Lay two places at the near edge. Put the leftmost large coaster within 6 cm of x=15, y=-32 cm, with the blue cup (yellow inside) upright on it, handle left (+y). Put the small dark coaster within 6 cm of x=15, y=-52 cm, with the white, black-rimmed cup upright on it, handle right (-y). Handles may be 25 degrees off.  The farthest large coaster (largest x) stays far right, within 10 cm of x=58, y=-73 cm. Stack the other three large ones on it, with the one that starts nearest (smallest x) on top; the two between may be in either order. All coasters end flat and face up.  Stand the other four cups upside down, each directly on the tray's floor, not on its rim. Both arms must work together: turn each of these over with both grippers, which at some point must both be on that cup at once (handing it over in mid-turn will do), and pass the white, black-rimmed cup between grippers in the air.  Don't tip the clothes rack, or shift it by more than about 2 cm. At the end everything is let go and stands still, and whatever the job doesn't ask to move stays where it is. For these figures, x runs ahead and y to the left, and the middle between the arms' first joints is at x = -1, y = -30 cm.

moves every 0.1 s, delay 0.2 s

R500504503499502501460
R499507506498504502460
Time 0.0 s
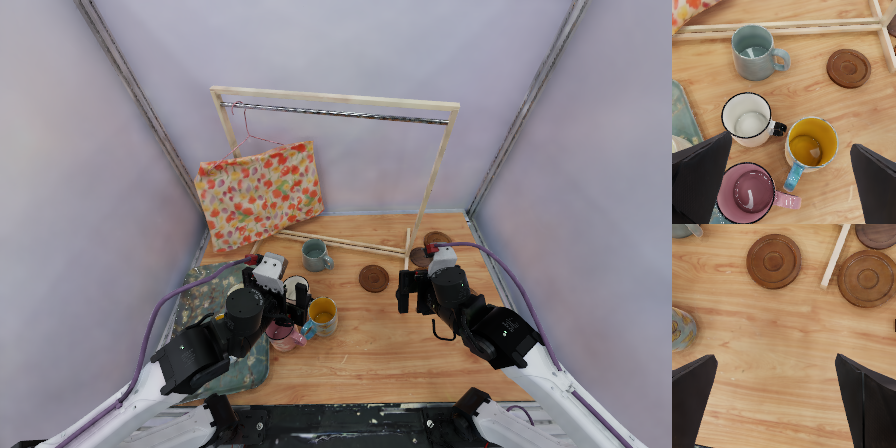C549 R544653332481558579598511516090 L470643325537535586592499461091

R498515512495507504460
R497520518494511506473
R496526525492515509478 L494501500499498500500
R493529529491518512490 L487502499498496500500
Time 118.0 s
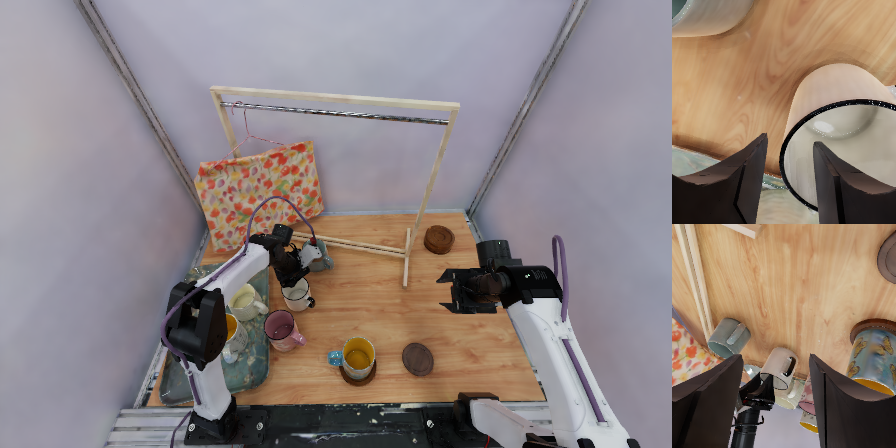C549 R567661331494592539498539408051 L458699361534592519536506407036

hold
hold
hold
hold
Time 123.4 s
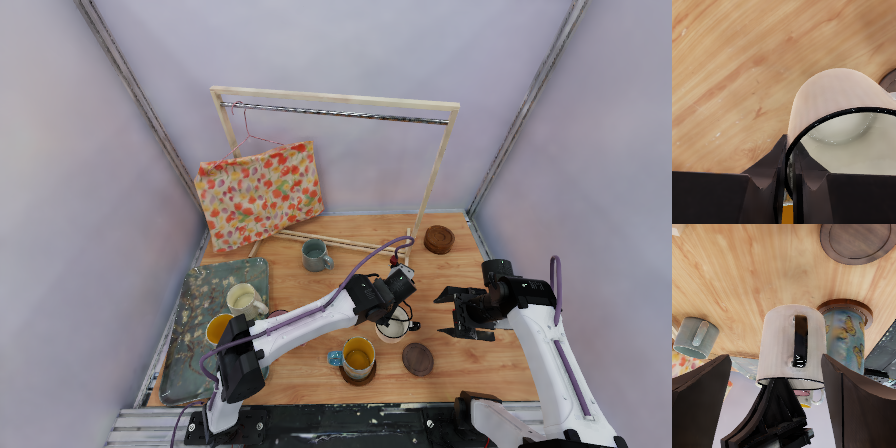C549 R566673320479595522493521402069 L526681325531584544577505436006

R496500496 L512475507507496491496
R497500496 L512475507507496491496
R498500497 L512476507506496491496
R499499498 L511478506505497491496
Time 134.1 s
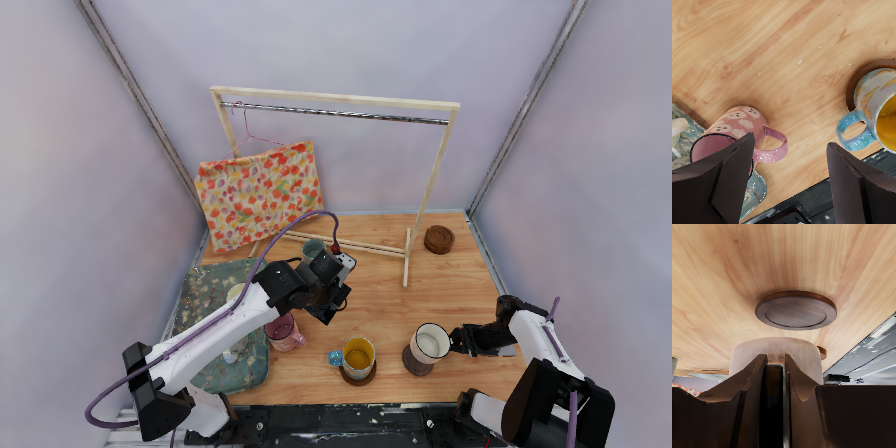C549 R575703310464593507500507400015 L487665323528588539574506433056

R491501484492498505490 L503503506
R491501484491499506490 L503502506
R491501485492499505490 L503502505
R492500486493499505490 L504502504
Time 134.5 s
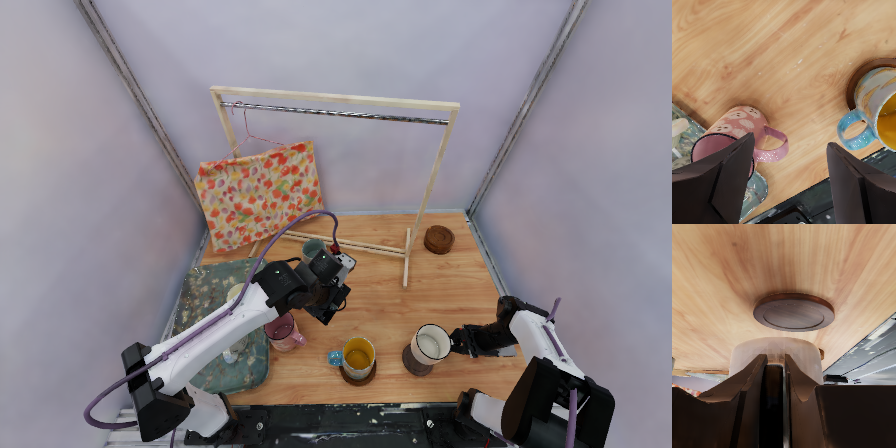C549 R575703309464593506501507400015 L487665323529588539574505433056

R493498490495500503490 L504502503
R496498493497500502490 L503503502
R498498497 L502503502
L501503501
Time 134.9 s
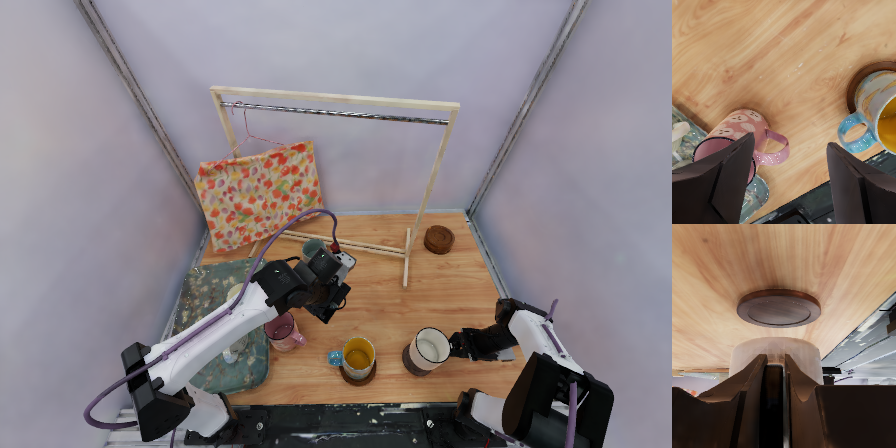C549 R573704306461592500502501400015 L487665324530587540574505433056

L501503501
L500503500
hold
hold
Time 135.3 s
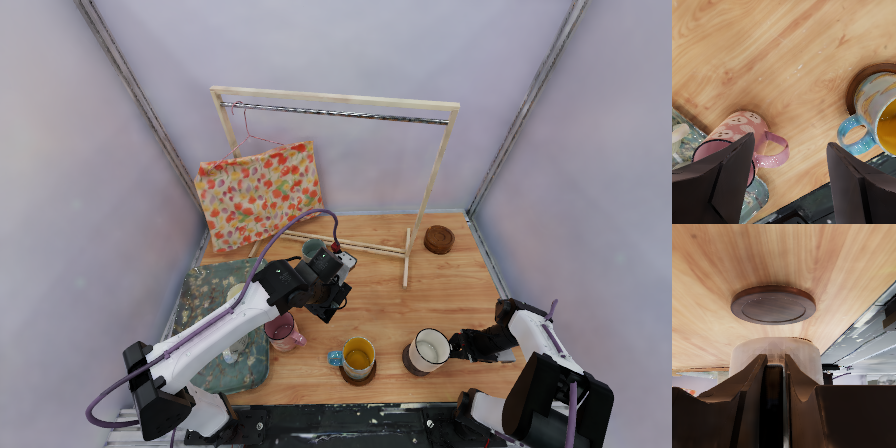C549 R573703305460592499502500400015 L488665325530587539574505433056

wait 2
R499508501
R497515501
R498515501
R500517503
R501516506
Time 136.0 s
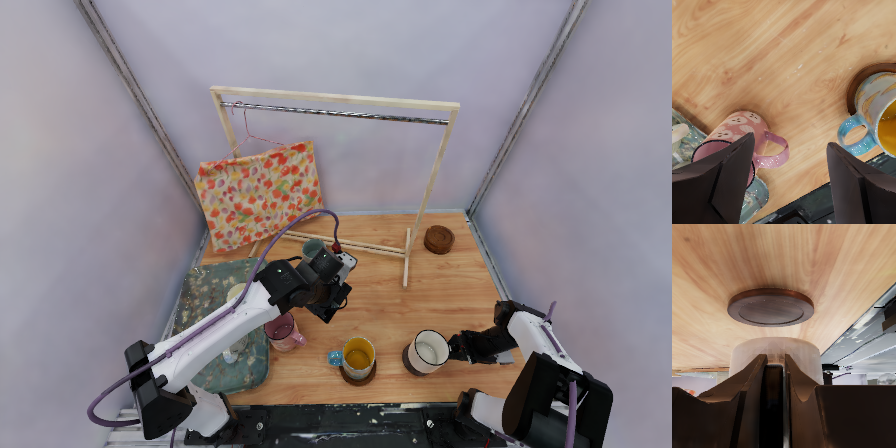C549 R572705304459591498502499400015 L488666325529587539574505433056

R501517506
R500515505
R501513506
R501513506
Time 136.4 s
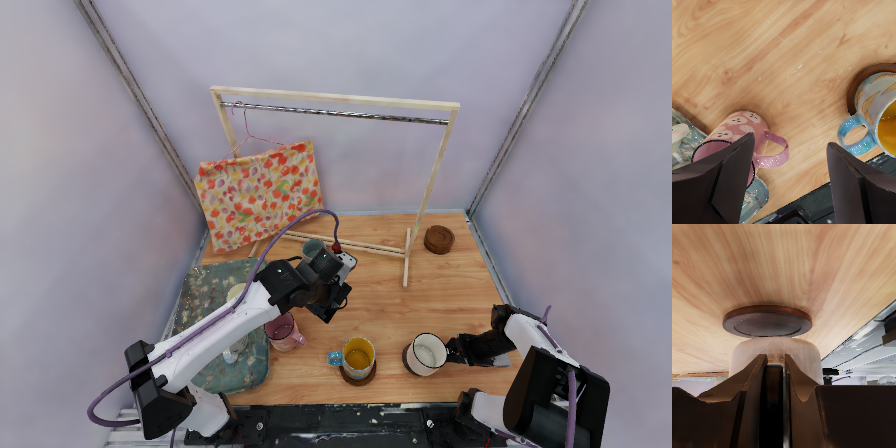C549 R572709304459591498502499400015 L488666325529587539574505433056

R501511506
R501511505
R500511505
R500509504
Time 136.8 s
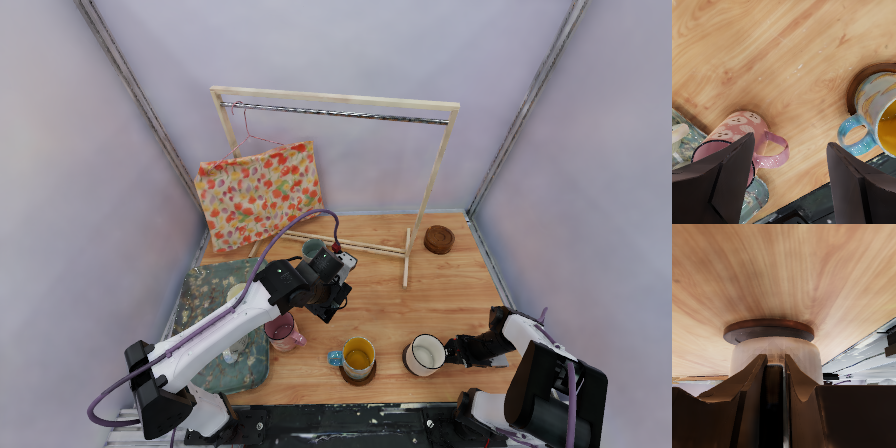C549 R572712304459591499502499400015 L488666325529587539574505433056

R500507504
R501505504
R501505503
R501505503
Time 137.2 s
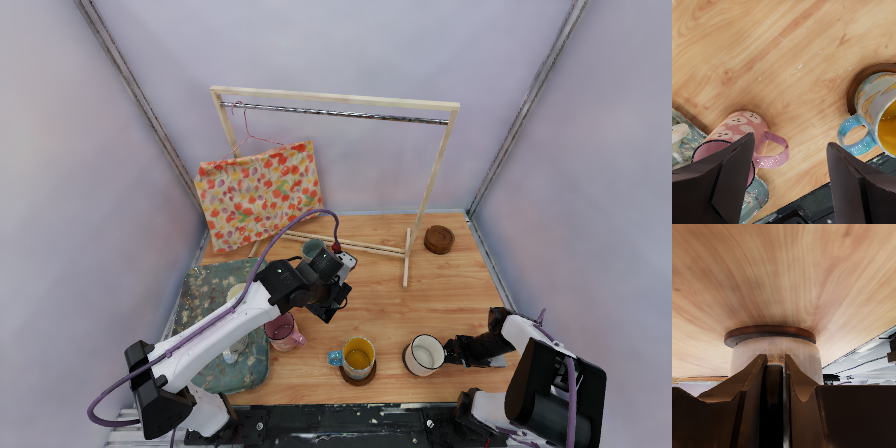C549 R572713304459591499502500400015 L488666325529587539574505433056

R501505503
R501505503
R502505503
R503504502
R504504501
R504504501
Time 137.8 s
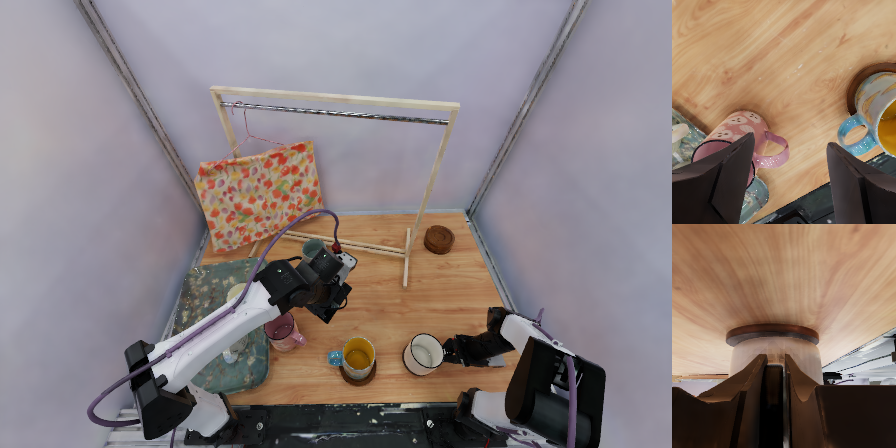C549 R571713305458591500501500400015 L488666325529587539574505433056

R504504501
R504504501
R504504501500499497537 L494500500499501501480
R504504500500499497537 L487500501499501502480
R504503500499499498533 L473501501498502503486
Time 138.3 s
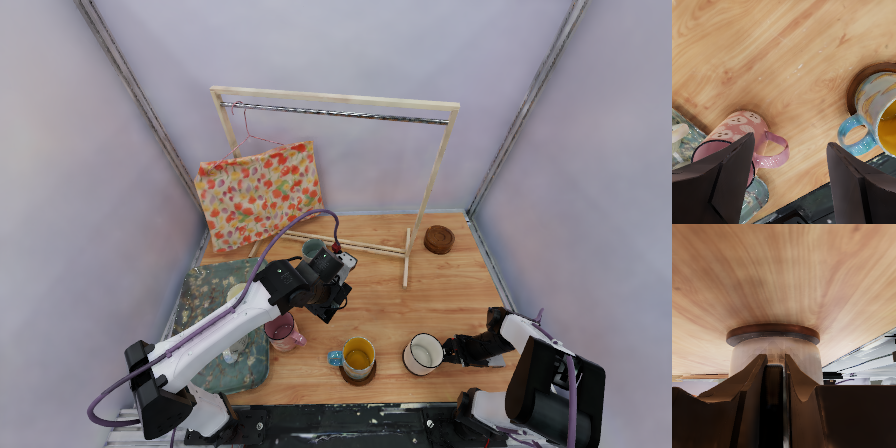C549 R571713305458591500501500400017 L488666325529587539574505433054

R502499497 L462501499497504504500
R503493500499500499500 L454500498497505505500
R506488504501500499500 L453500497497507505500
R508484507503500498500 L455501496496508505500
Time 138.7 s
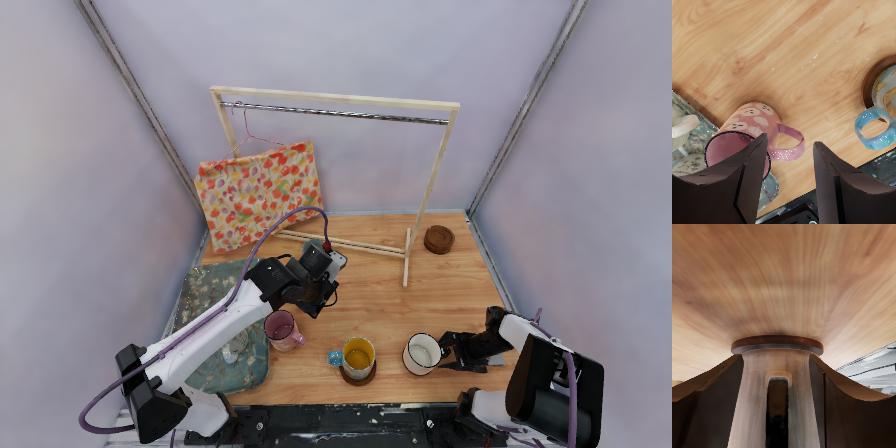C549 R572715306460592500502501400051 L480667326527589538575506434037

R510479508503500499500 L456504495495509506500
R510477506503500499500 L456504495495509506500
R509476503 L456504495495510506500
R509470499504498501500 L456504494494510505500
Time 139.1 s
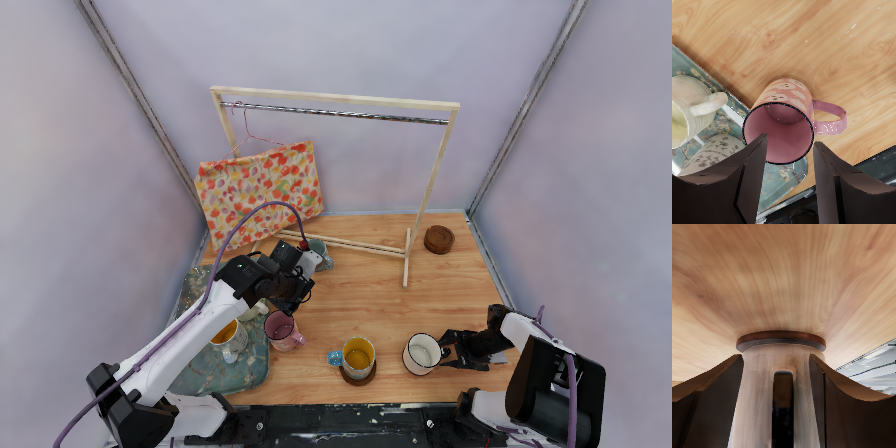C549 R574713307461592501501502400051 L465667326524591535573507432037

R510464498506496501500 L456503494494510505500
R511459498507495502500 L457504494494510505500
R505457498509493504500 L457504493494510505500
R499457497510492506500 L457504493494511505500
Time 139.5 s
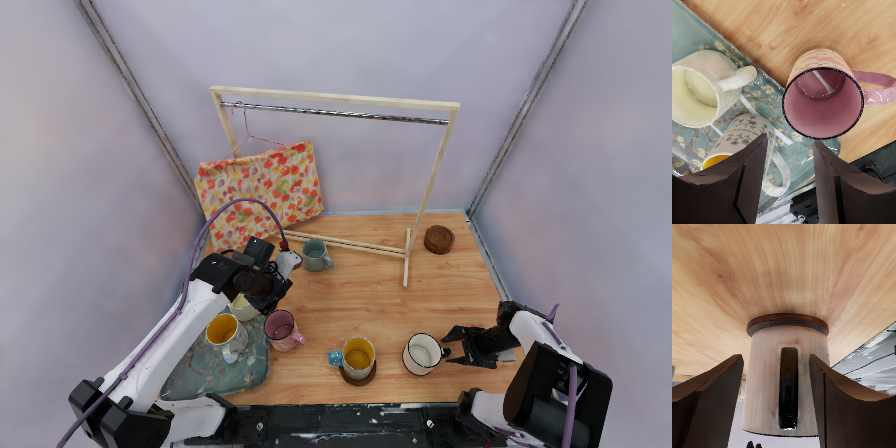C549 R577707308462592504499504400051 L450667327521593531571507430037

R494457497512492508500 L458504493494511505500
R488456500515492509500 L458504494494511505500
R484456503517491509500 L459505494493511504500
R480457505518491510500 L460505494493511504500
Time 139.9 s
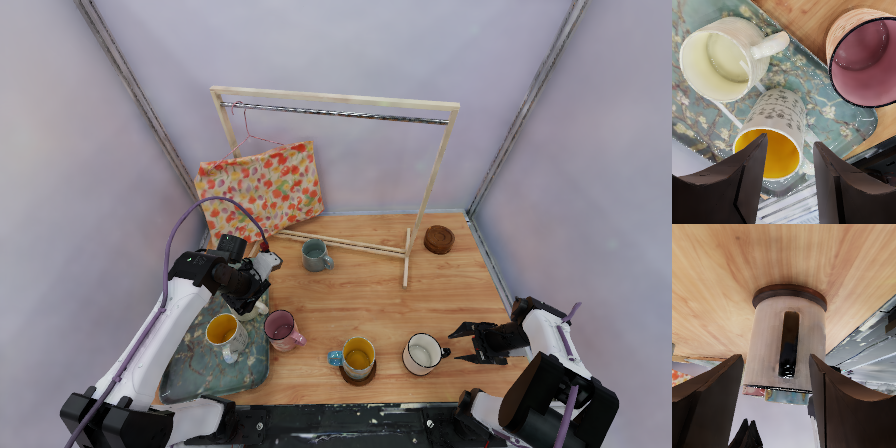C549 R579698308459591509503511401051 L434668327517595527569508428037

R475459508520491510500 L460507494493511504500
R470461510521491511500 L461510496493511503500
R470465511521492510500 L467511498493511502500
R466466513523491512500 L472521498493510502500
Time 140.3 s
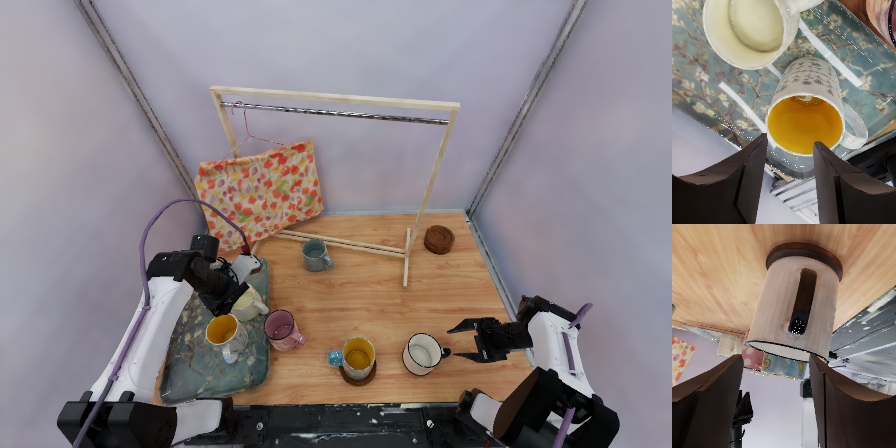C549 R575689309453586518508525403051 L420668326513596524566510426037

R462468514524491513500 L476530499493510501500
R468474512520493511500 L485528499494509500500
R466477513521493512500 L493519503496507499500
R465478516522494514500 L500508506499506499500
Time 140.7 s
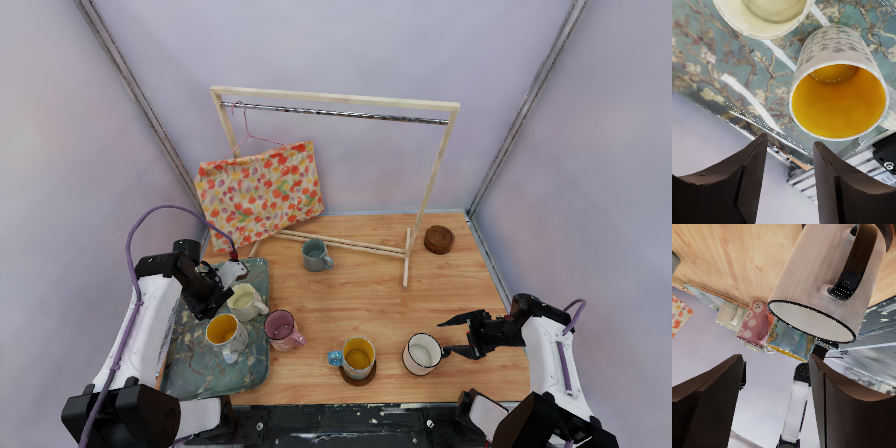C549 R566682312444578528514542410051 L409673324510598518563508422037

R460479518525493515500 L503505504499504499500
R458477520528493516500 L504505502498503498500
R459475523530493516500 L504505501498503498500
R460472525531493516500 L504505500498503498500
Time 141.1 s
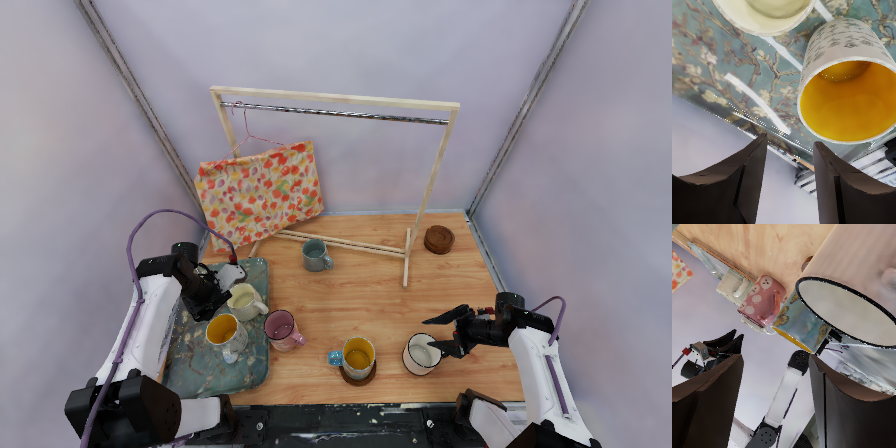C549 R555680314435568534517557420051 L407676325510598517560508420037

R473474522524495513500 L504504500498502498500
R476473521523496513500 L504504500498502498500
R478473520521496512500 L503502500
R475476515521494511500 L502501499
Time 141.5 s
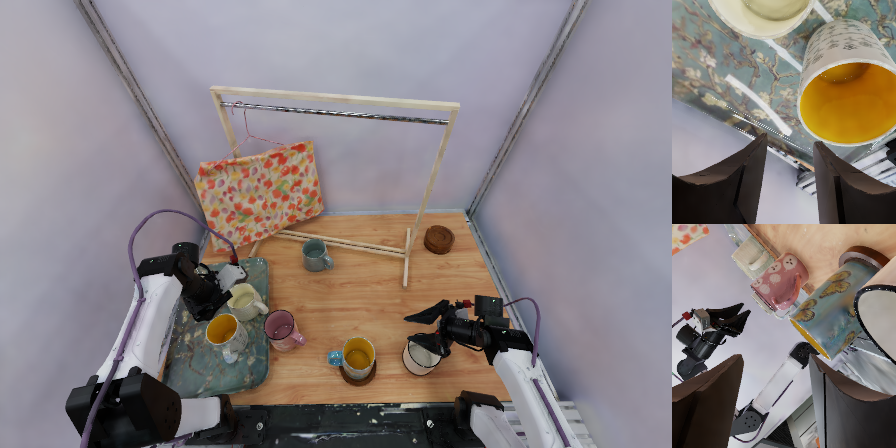C549 R543678318426552542515574434051 L407676325511598516559507419037

R481476511518494509500
R486475512518496508500
R487477510517496507500
R486480507516495506500
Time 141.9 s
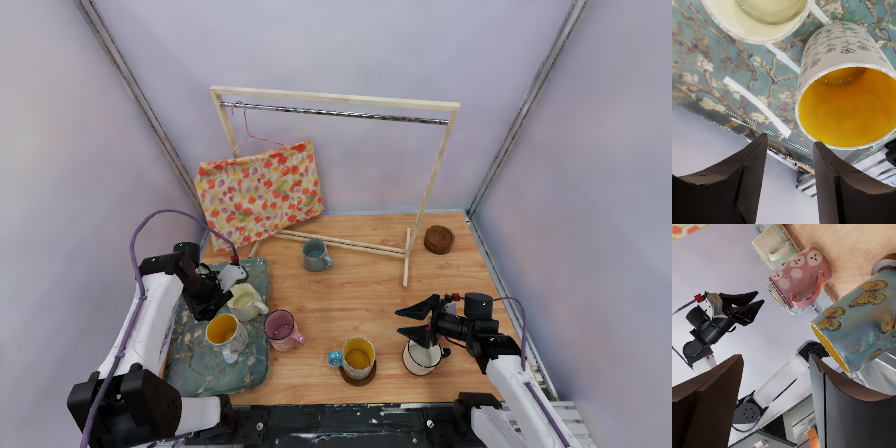C549 R537676321421542546510582443051 L408677325512598515558506419037

R487482505515495505500
R489483506514496505500
R490485506513496504500
R490486506512496504500
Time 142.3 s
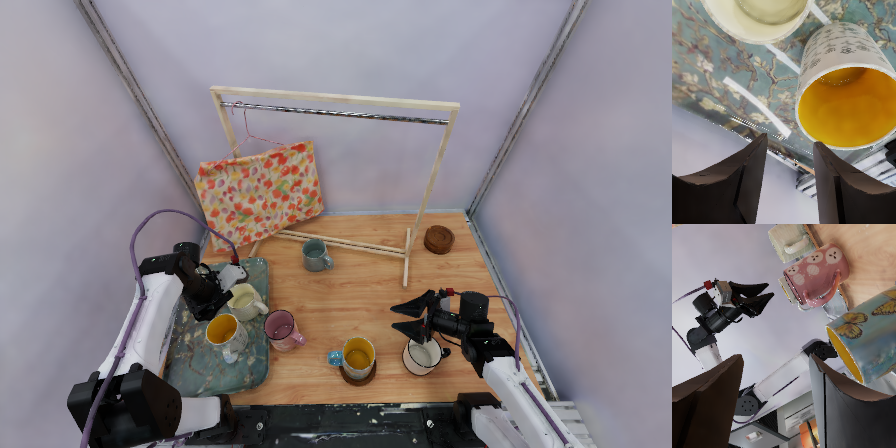C549 R534673323418533547508587451051 L408677325512598515558505419037

R492486505512497503500
R495487504510498503500
R497489503509499502500
R499490502508499501500
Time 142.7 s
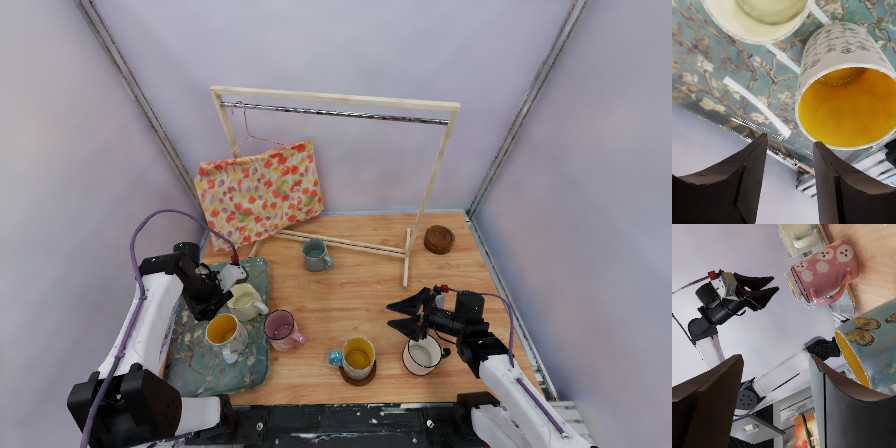C549 R531672324416529546506589455051 L408677325512598515558505419037

R499492501507499501500
R499492501506499500500
R499493501505499500500
R499495500504499500500
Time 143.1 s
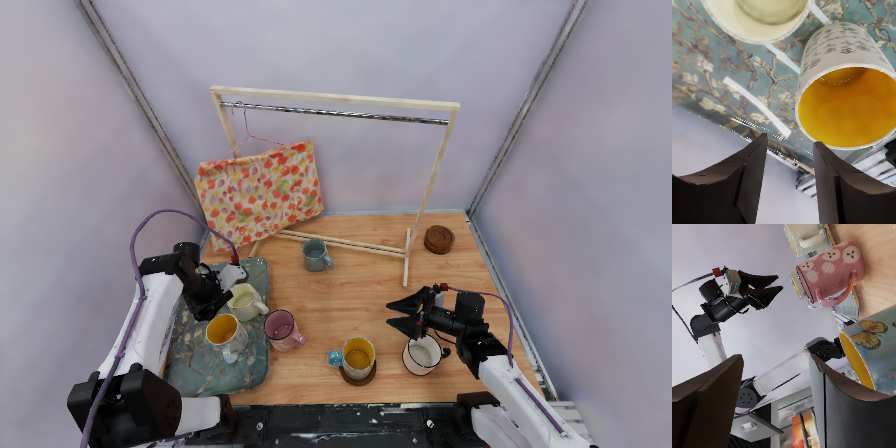C549 R531671325416526547505591459051 L408677325512598515558505419037

R499496500503499500500
R499496499
R499498499
R500498499
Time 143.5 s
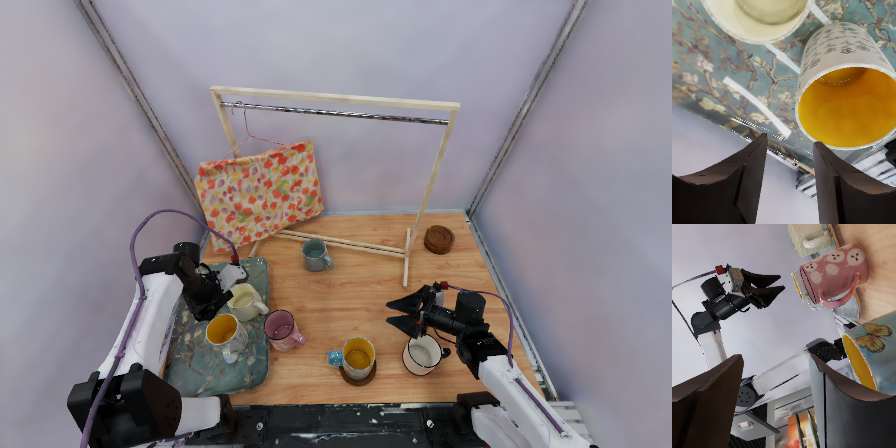C549 R530670325416524548505592461051 L408677325512598515558505419037

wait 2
L500507499
L501515498
L501524498
L500524503
